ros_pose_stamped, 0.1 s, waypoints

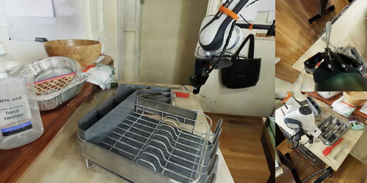R 411 -228 97, 2 4 -100, 47 88 5, 9. Camera 381 608 451, 35 -84 -43, -92 -40 3
pose: {position: {x: 0.4106, y: -0.2277, z: 0.0968}, orientation: {x: 0.243, y: 0.970, z: 0.024, w: 0.006}}
gripper: {position: 0.0090}

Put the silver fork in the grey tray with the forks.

pose: {position: {x: 0.3975, y: -0.2231, z: 0.1047}, orientation: {x: 0.234, y: 0.972, z: 0.024, w: -0.003}}
gripper: {position: 0.0001}
